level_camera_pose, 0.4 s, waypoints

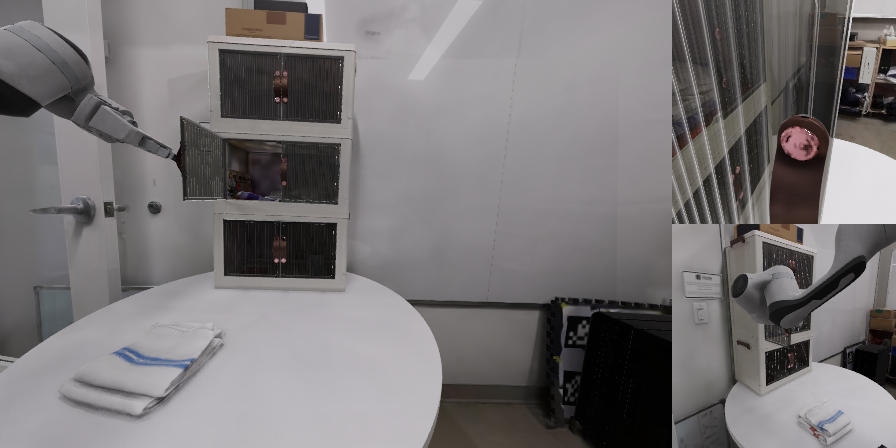R -414 -90 547, 82 50 28, 33 0 -94, 70. Camera 332, 0 12 99, 100 -4 0
R396478387582550528533500406070

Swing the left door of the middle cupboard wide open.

R383469382582550528533500406078
